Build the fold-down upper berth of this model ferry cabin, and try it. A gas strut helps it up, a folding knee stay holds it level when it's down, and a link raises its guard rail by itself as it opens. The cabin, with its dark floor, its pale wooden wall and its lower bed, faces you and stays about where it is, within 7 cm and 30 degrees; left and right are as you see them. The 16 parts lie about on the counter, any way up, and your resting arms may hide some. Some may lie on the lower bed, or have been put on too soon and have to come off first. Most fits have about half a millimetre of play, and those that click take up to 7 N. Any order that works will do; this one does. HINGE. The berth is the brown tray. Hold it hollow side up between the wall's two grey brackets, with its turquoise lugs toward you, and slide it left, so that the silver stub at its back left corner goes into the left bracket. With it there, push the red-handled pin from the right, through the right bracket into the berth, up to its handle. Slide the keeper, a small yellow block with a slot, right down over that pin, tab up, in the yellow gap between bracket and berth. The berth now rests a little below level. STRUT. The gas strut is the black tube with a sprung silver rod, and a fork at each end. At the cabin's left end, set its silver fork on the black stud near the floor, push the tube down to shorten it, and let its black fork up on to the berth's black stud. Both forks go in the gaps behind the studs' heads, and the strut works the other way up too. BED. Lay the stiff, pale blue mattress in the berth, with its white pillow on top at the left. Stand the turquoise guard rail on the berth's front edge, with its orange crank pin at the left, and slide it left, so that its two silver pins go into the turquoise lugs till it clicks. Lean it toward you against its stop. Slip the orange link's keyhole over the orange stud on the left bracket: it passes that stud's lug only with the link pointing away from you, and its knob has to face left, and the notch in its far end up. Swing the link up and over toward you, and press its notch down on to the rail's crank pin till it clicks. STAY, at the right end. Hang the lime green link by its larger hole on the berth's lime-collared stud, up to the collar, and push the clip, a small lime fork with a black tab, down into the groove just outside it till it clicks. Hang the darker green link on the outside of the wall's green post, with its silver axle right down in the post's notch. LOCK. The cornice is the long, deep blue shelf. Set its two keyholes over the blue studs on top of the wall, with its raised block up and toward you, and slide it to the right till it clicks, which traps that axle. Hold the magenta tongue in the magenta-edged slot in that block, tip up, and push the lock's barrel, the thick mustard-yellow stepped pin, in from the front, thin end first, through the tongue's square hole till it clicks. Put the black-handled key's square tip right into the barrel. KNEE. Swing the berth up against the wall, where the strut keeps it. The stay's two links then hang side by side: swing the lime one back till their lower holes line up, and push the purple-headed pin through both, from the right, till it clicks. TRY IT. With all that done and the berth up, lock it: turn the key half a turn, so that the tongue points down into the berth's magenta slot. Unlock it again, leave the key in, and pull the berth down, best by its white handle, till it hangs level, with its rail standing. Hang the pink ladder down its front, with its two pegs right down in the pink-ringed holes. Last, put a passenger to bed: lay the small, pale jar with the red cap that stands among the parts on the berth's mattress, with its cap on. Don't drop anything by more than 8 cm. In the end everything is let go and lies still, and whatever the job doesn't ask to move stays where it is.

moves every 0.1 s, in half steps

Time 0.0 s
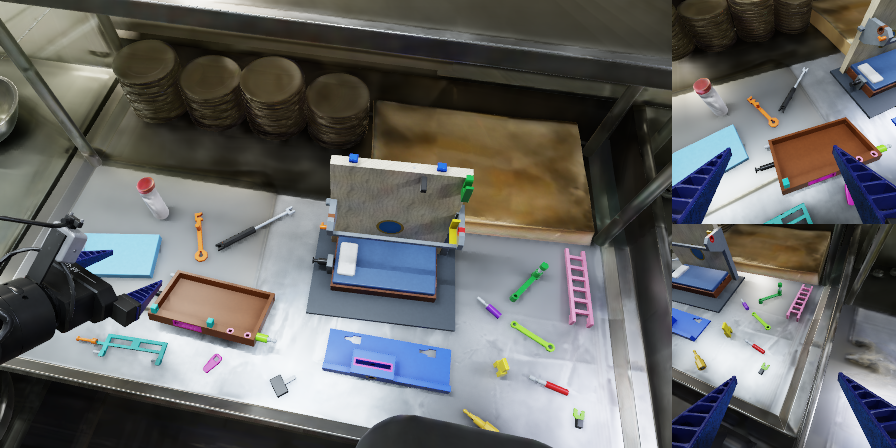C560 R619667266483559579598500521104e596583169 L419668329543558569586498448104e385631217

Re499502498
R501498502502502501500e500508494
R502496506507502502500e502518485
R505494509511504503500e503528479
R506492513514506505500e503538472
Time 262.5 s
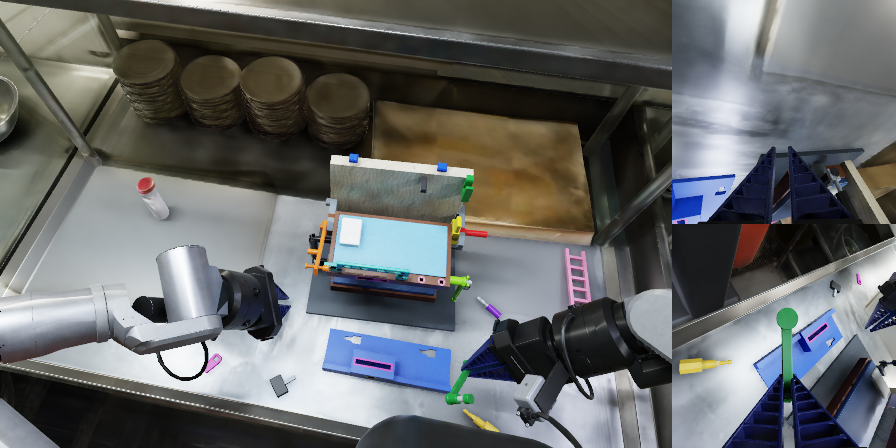C560 R547688292433573489437451561010e624614240 L474710329530591530477476594015e399618277

L498500492e499500498
hold
hold
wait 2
L505500497499498498500e500502500
L518502491492494494500e503504505
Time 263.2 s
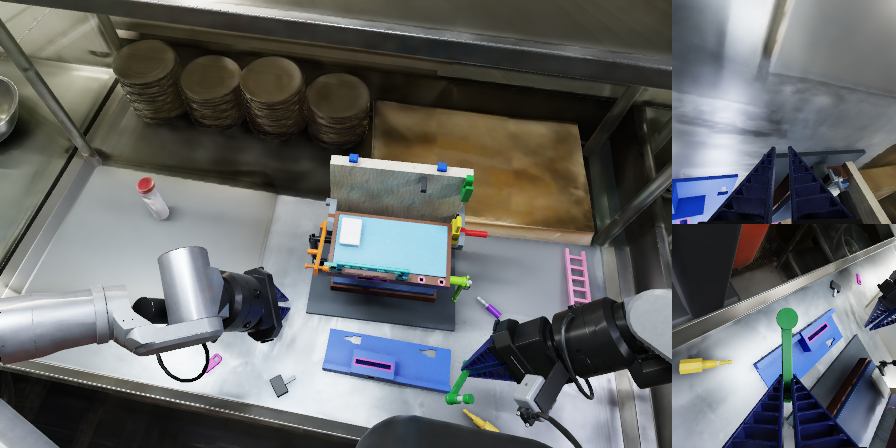C560 R547688292433573489437451561010e624614240 L475710327530591529475478594015e399619278

L538502479482490486500e510508514
L555500473474484482500e515512519
L569496465468478480500e521516525
L583490455460476475500e526518528
L592482449454474475500e531518531
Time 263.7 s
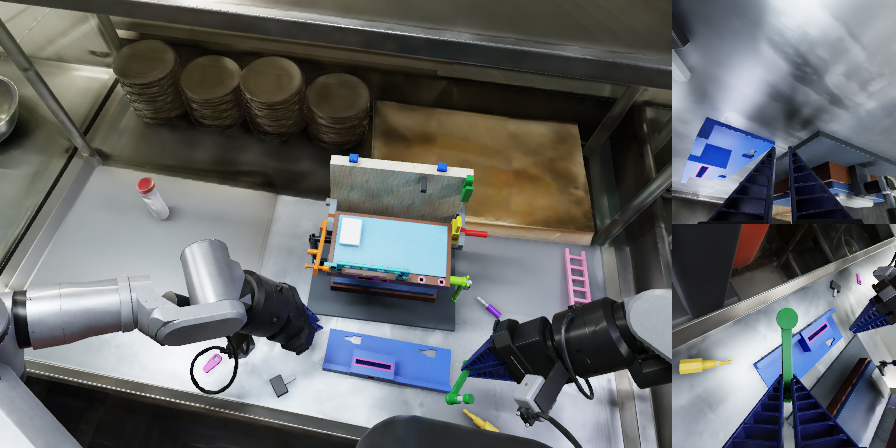C560 R547688292433573489437451561010e624614240 L492709316543590507457513589015e404622283

L599474445450472476500e536518534
L606462441446474477500e540520535
L607454436442474478500e542520532
L604446439443476480500e541518530
L597438439443480482500e543514528
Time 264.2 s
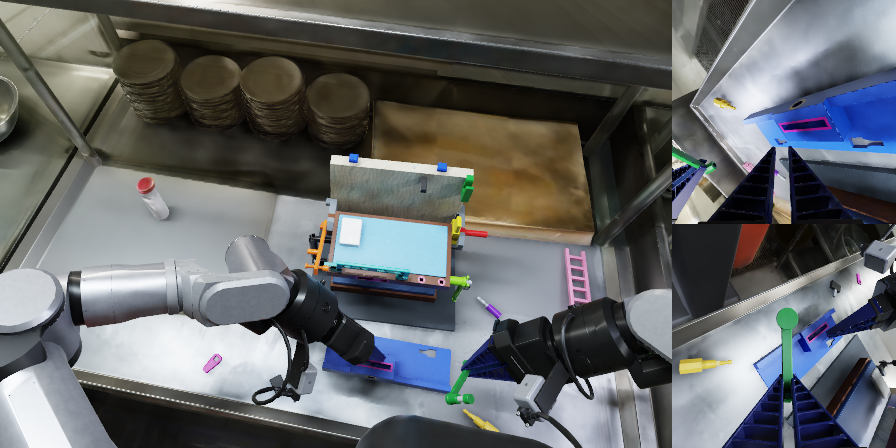C560 R547688292433573489437451561010e624614240 L519698298562575475446563556015e414627291

L591434445444482486500e542512524
L580434452449484489500e539512521
L567440457456488491500e534510518
L553448465463490493500e528508513
L539460477472494495500e522506511
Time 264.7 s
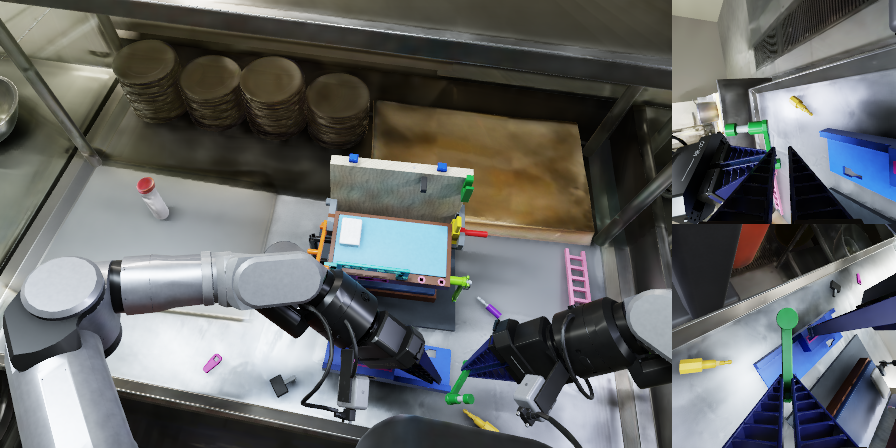C560 R547688292433573489437451561010e624614240 L537683286571554456448583518015e423630296

L524476489484496496500e514502507
L510490499e505500503
hold
hold
hold
hold
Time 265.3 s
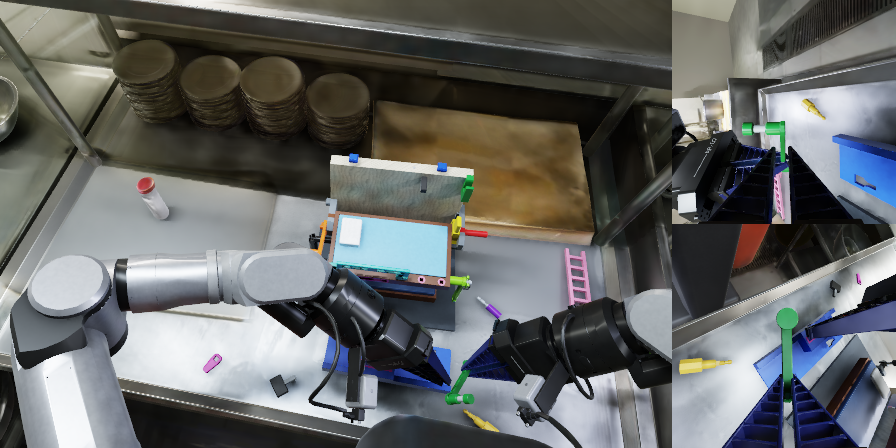C560 R547688292433573489437451561010e624614240 L539681285573551454449585513015e424630296

L503504497500500500513
L507506496500500500513
L507508494500500500508
L507510494
L509510494
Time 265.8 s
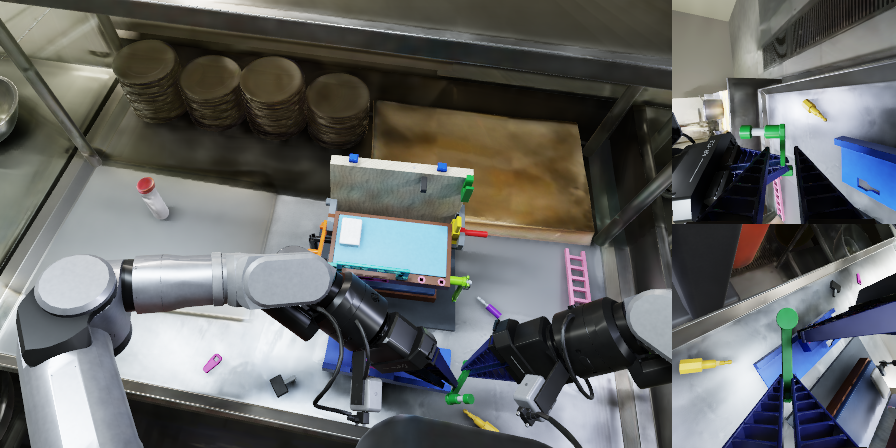C560 R547688292433573489437451561010e624614240 L541682285573551454449585513027e425631297

L508510492
L509508494
L505504495
L505504497
L505506497
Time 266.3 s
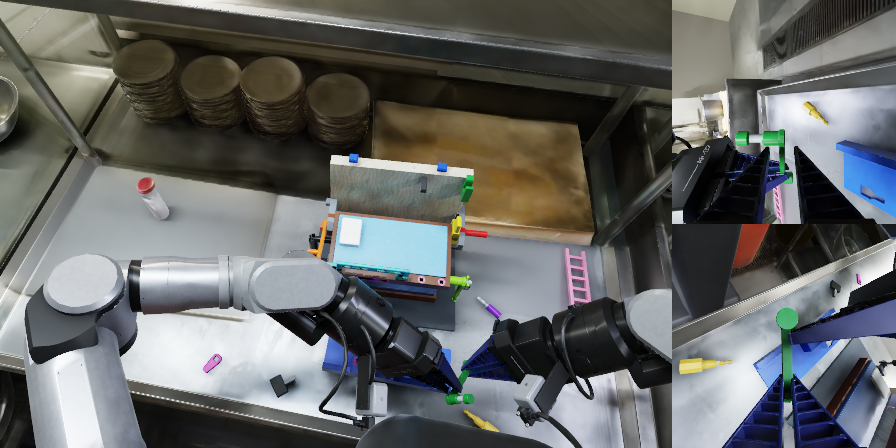C560 R547688292433573489437451561010e624614240 L542684283573551454449585513027e427632297

L507506494
L505506497
L503504497502500499472
L502502499502500499472
L499500498501500502486
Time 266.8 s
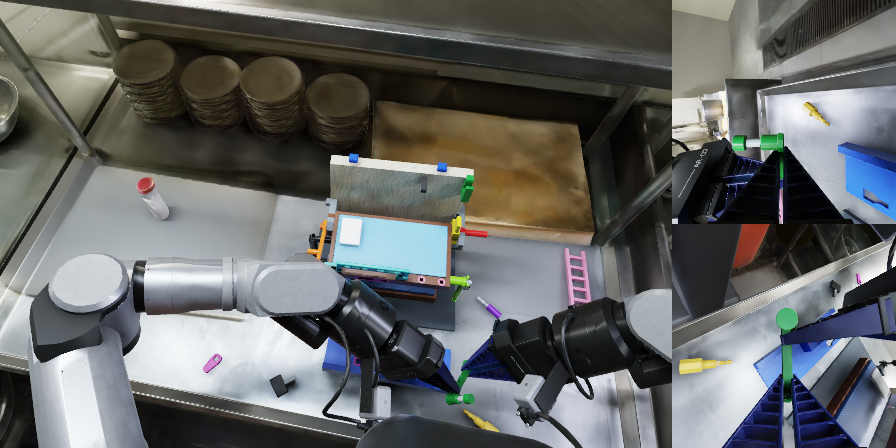C560 R547688292433573489437451561010e624614240 L544684283573551455449585514006e428632298

L499500498501500502495
L499500498500502500495
L499500498500502500495
hold
hold
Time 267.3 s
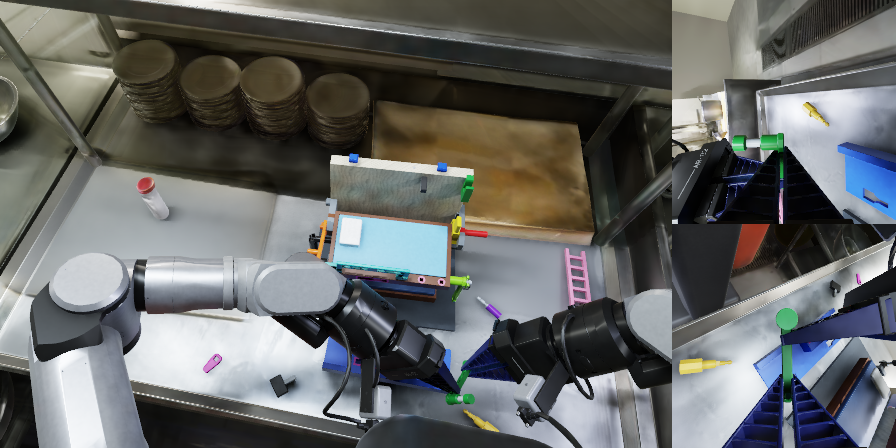C560 R547688292433573489437451561010e624614240 L543684283573552455449585514006e428632298

hold
hold
R501500502500500500514
R501500502500500500512
R501500502500500500509
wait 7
R531470515495514497500e503480487
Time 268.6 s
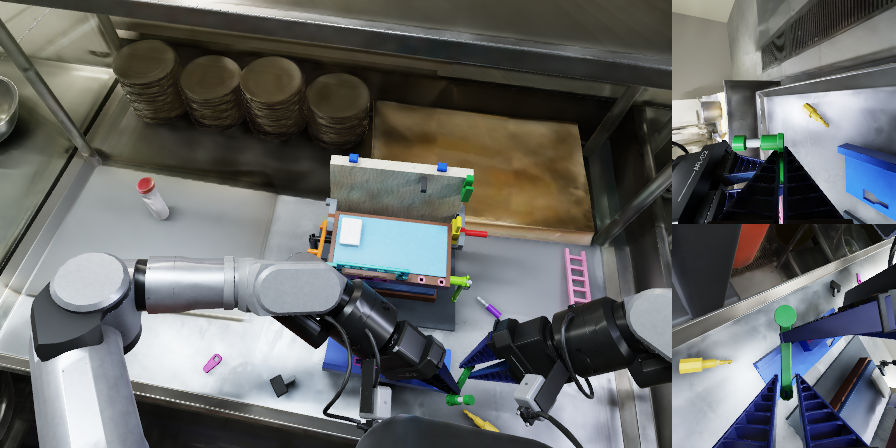C560 R548687292433573489438452562020e624613239 L543684282572552454449585514006e428632298

R591400540485542492500e505444457
R630338552483564492500e506424430
R601352537491552498500e503444435
R545430513499522502500e500476469
R509486502
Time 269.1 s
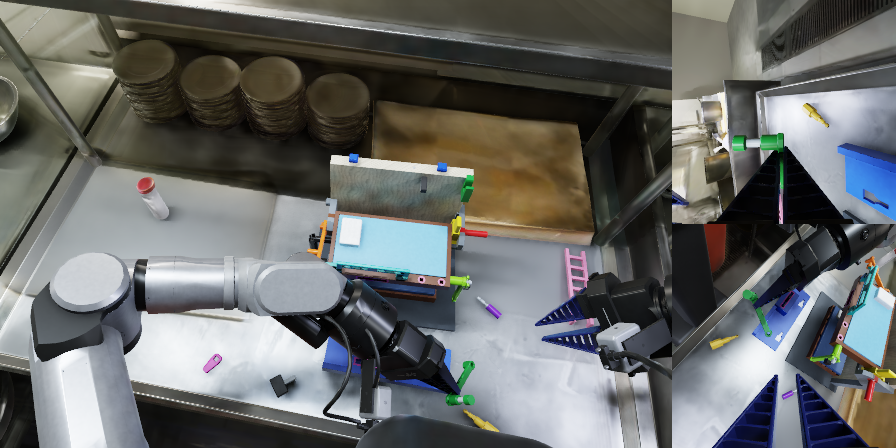C560 R568660299434575505463461584020e625602228 L543684282572552454449585514006e428632298

hold
hold
hold
R505500505498506501500e500500500
R521502515492518500500e499500502
R543504530484534500500e499500504
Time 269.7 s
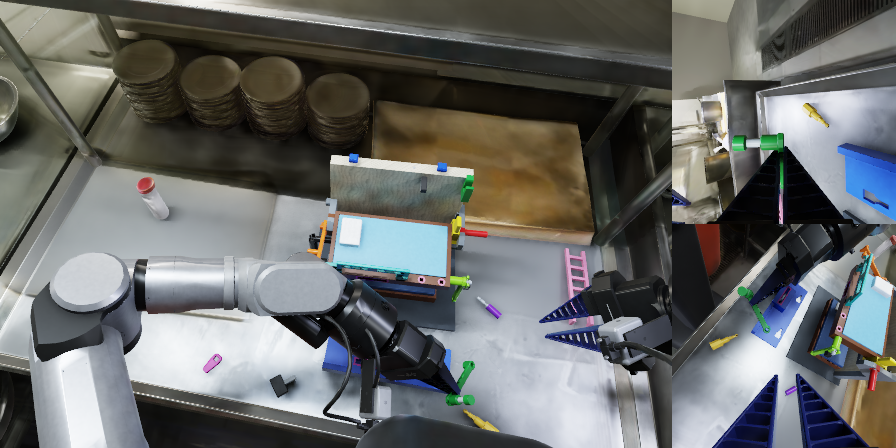C560 R571661301434575509471464589020e625602228 L543684282572552454449585514006e428632298

R563504543480548501500e498500507
R577506550476556502500e498498509
R588508551474562503500e497498511
R595506547472566503500e496498509
R600504540474566505500e498498507
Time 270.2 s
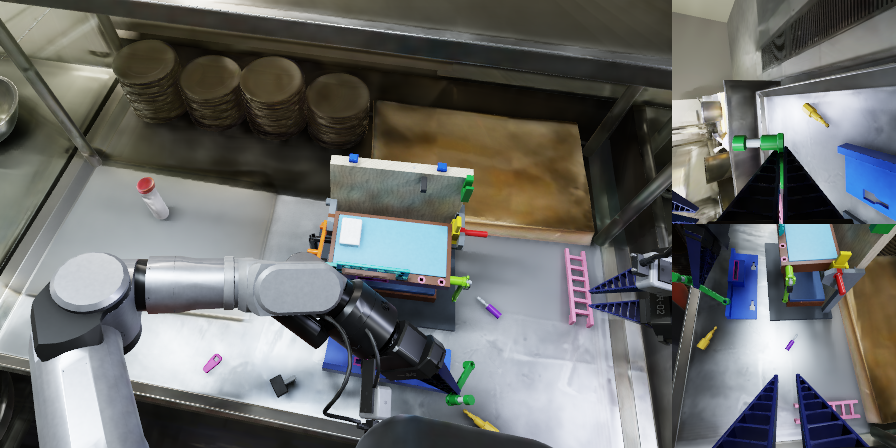C560 R593662313441577525525487596020e624602230 L543684282572552454449585514006e428632298

R594504533479562506500e497498505
R583504523483554505500e497498505
R562502516486540504500e498500507
R538500511492524502500e498500507
R513500503496508501500e499500504
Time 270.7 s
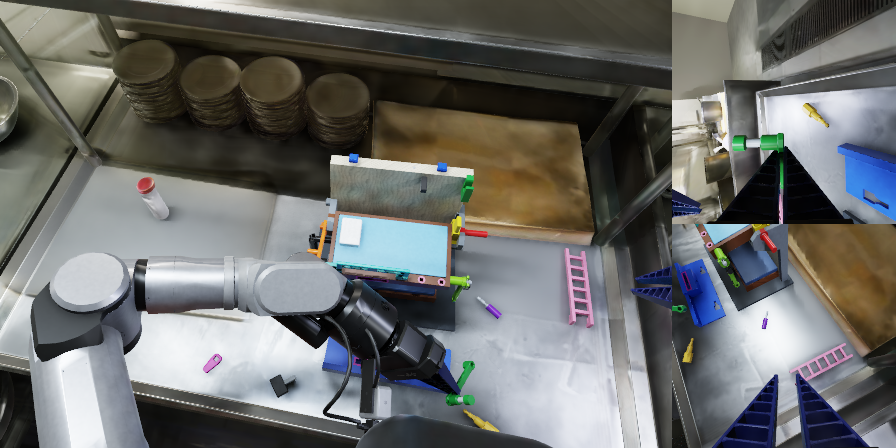C560 R609662318450579536558500581020e624601231 L543684282572552454449585514006e428632298

hold
hold
hold
hold
L505494505498496499495e500500500
L523472515491488496495e505496503
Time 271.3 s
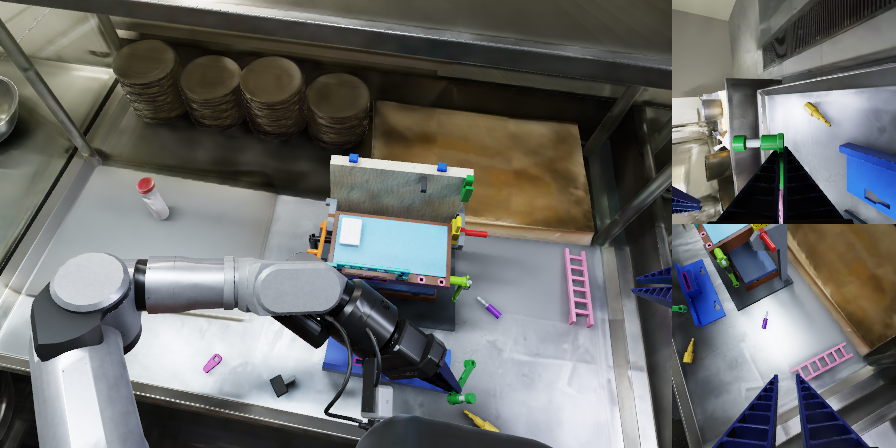C560 R609662318450579536558501581020e624601231 L545683283574550455449585511006e429631298

L545442527481478493495e512488505
L567410542472468489495e521480509
L580386553461462488495e528474511
L585364562455458485495e532470512
L585346570447456481495e534466510
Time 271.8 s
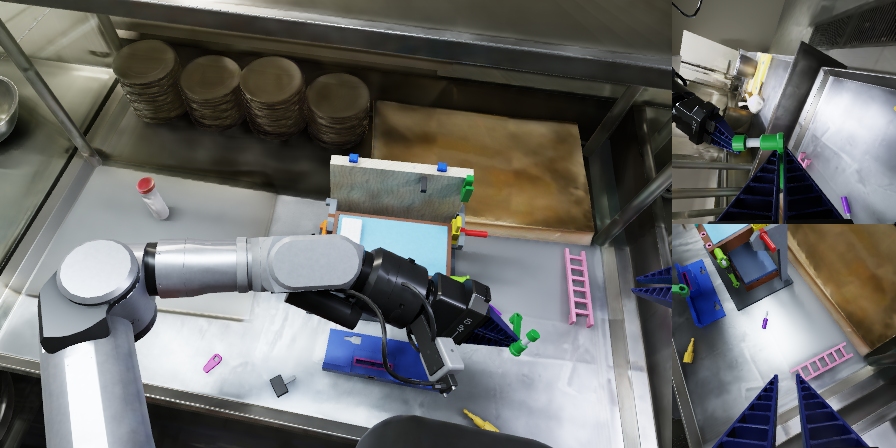C560 R609662318450579536558501581020e624601231 L561660294589531467459586471006e433627300

L581332571439456479495e536462509
L573330574432458479495e539458506
L562328570429460475495e538456504
L551336567429464473495e538456502
L541348560429470473495e537458500
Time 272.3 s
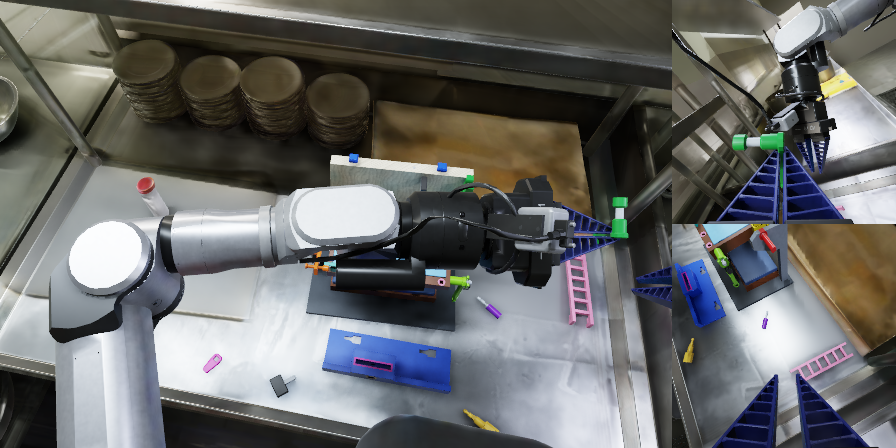C560 R609662318450579536558501581020e624601231 L579613315600496498500544410006e443615301

L531366554432476477495e534460497
L523384546436480478495e532460496
L516404535445482480495e528466495
L513426524456486483495e521470494
L508446514466492488495e517478495
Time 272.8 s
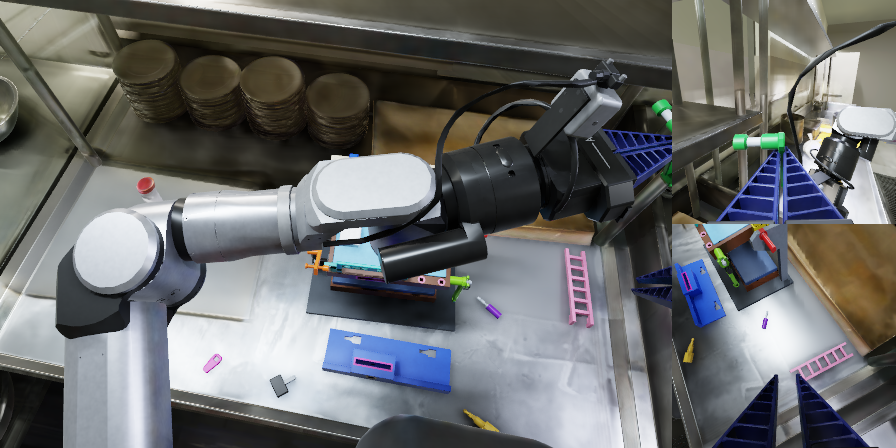C560 R609662318450579536558501581020e624601231 L584588325596484521519491402006e450607300

L504470507481496493495e510488497
L501486504495498497495e504496499
hold
hold
hold
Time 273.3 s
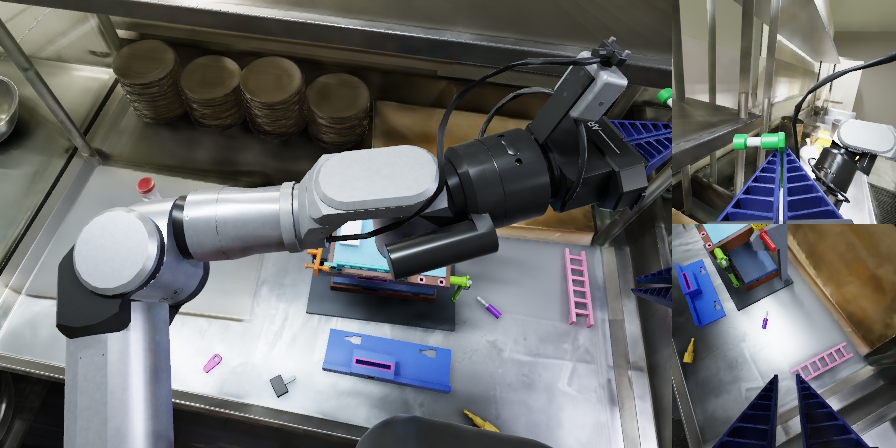C560 R609662318450579536558501581020e624601231 L584586326596483523521486403006e451605300

hold
hold
L501500502e502504501
L503508512498496501495e507506502
L507522525494488502495e511508503
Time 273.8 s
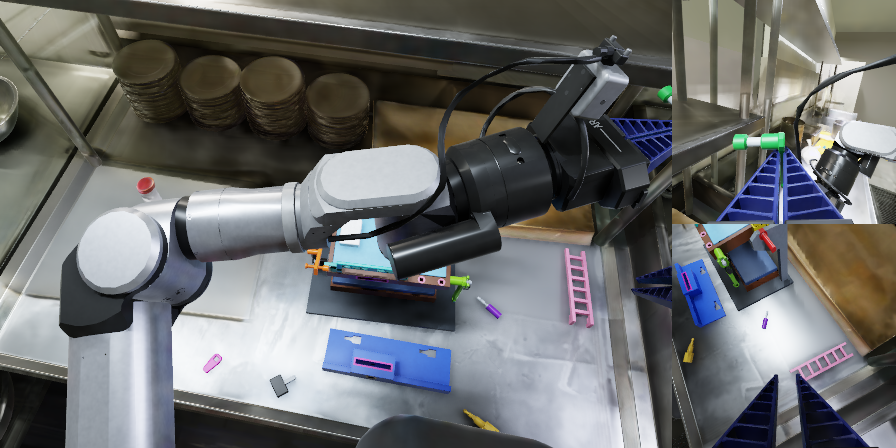C560 R609662318450579536558501581020e624601231 L585586326596483524521486403006e452606300

L508534539495482503495e518512504
L508546545493480506495e521514503
L506556554492474508495e524518504
L503566559490470509495e530520502
L500572560490468509495e532524502
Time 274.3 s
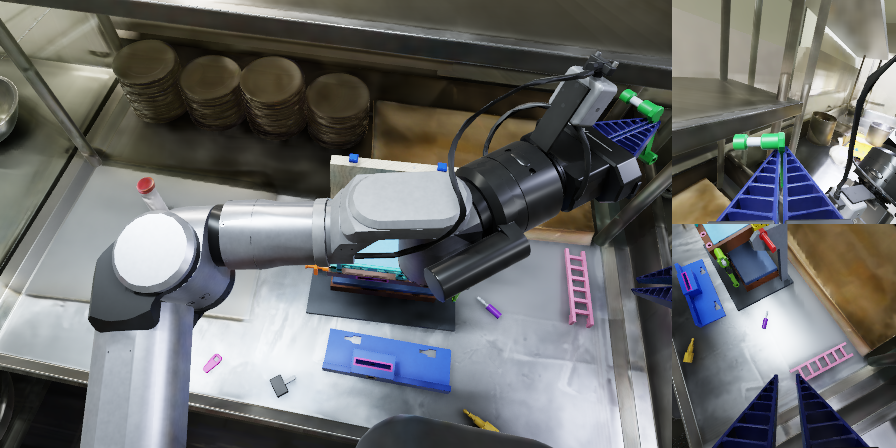C560 R609662318450579536558501581020e624601231 L586599341587491548545480413006e459610301

L492580562490464511495e533526501
L486586557491464513495e535528501
L479588551492462515495e537528498
L469588548492462515495e536528497
L464588536492462517495e536530495
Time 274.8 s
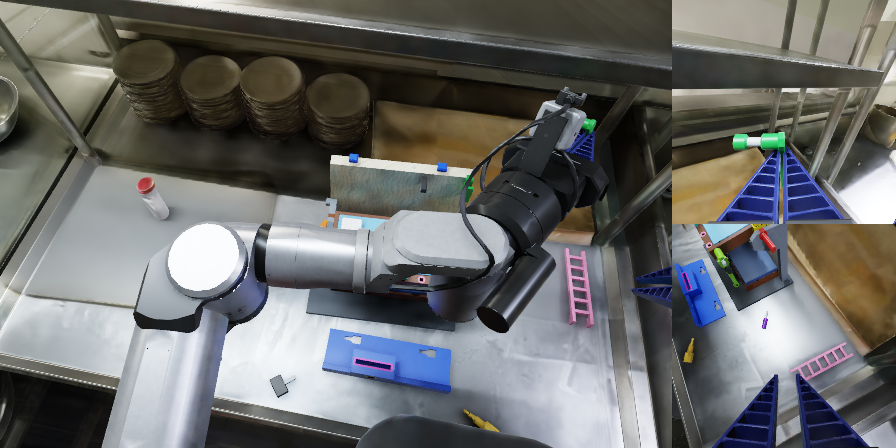C560 R609662318450579536558501581020e624601231 L580620354566504575574481436006e468617301

L456588530492460517495e538530494
L453582519492462517495e537530492
L447576512494464516495e533530491
L447570504494466518495e530528490
L448564497494470516495e528524490
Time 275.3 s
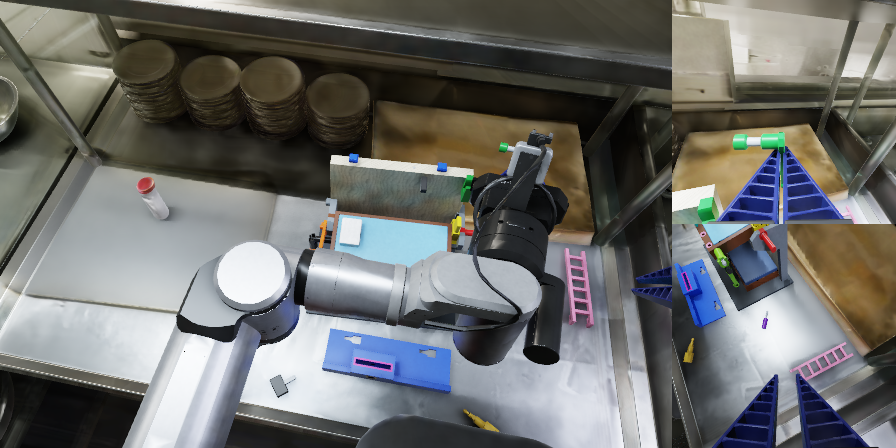C560 R609662318450579536558501581020e624601231 L567638358536516592593490465006e477624298

L450554491496472516495e524522489
L451548488498474515495e524522489
L461540486497480513495e520518490
L466530488497484511495e514514492
L475522490498488507495e511510495
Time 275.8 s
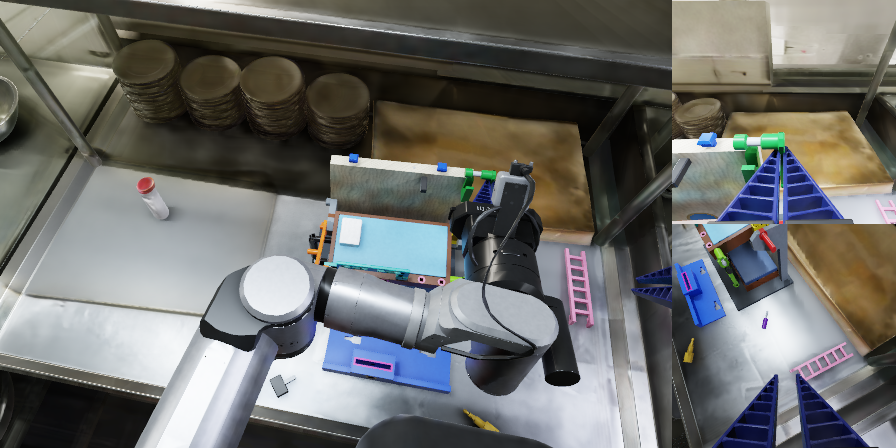C560 R609662318450579536558501581020e624601231 L557647355515520597599498485006e482628296

L486516493499492504495e507508496
L493510498e503504497
L498506499
L498504501
L498504501
L498504501
L498504501
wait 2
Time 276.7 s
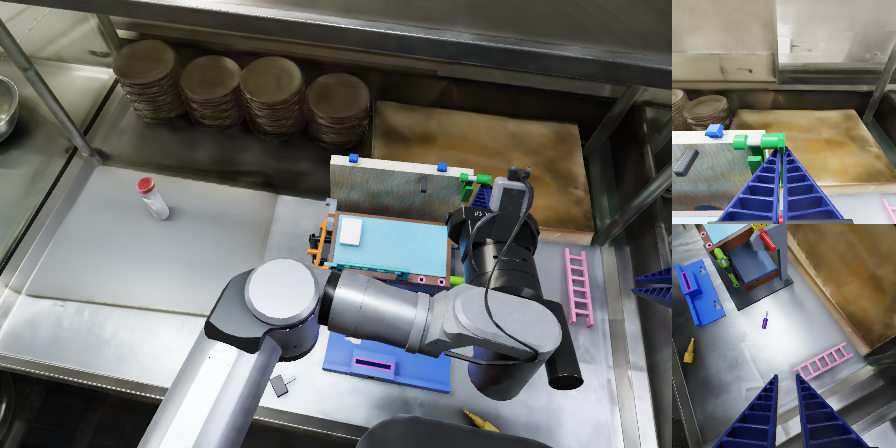C560 R609662318450579536558501581020e624601231 L556649355513520597599499487006e483629295

hold
L499504498496500501495
L499504498494500502495
L499500498
hold
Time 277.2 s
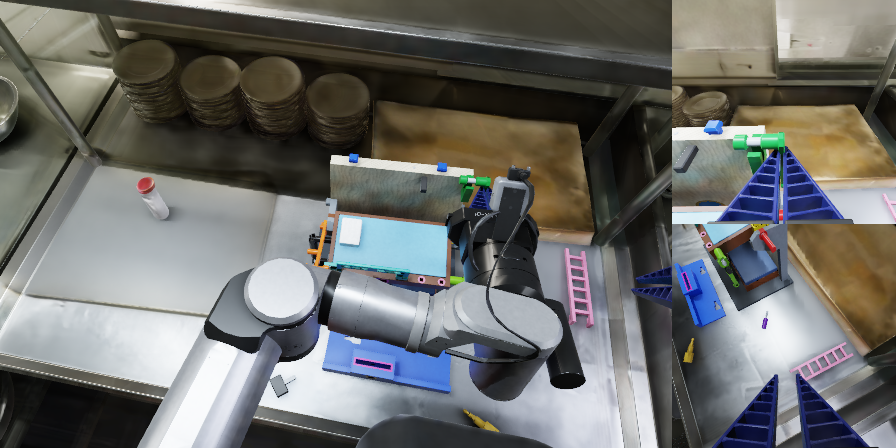C560 R609662318450579536558501581020e624601231 L555650354513523597599500487006e483629296

hold
hold
L499498502
L499496502
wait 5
L502500499
hold
hold
hold
hold
L500504500
L501506498
L501508498
L500510500
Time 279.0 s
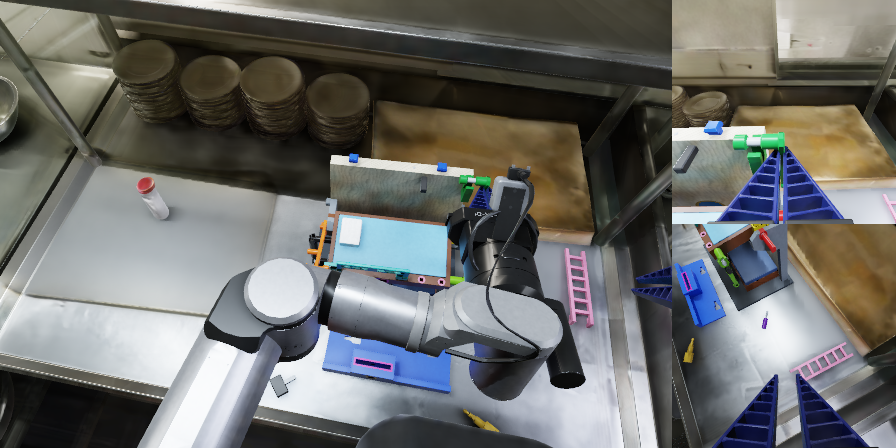C560 R609662318450579536558501581020e624601231 L555650354513523597599500487006e483629296

L498508501e500484500
L500508500e500480500
L499502502
L497506503
L498508501
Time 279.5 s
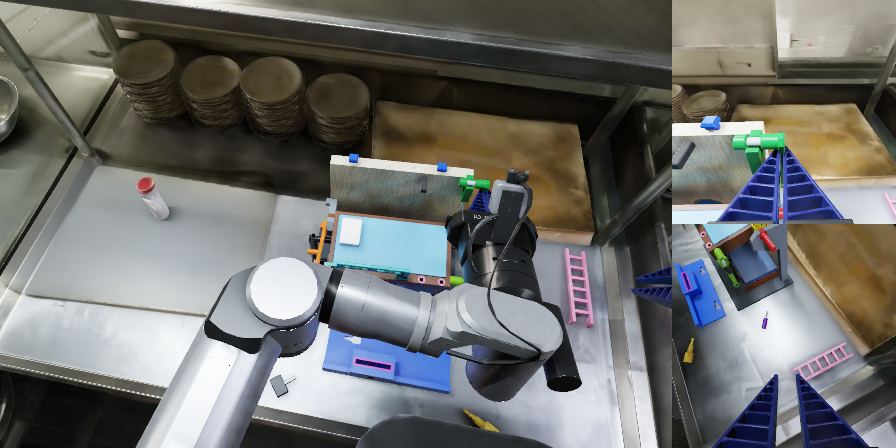C560 R609662318450579536558501581020e624601231 L556651354513523596599500487006e483627295

L498508501
L498506501e500488500
Le500486500
hold
hold
